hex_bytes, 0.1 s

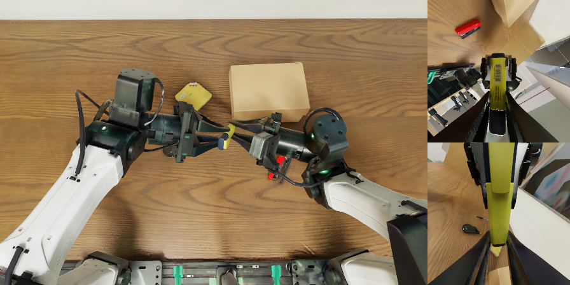R 44 582 234, -95 7 29, 18 -66 73, 23. L 20 542 205, 95 31 3, 19 -66 73, 24. Camera 789, 0 94 33, 100 0 0

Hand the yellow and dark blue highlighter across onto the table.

800800800800800800FFF8058007FD800800800FFF
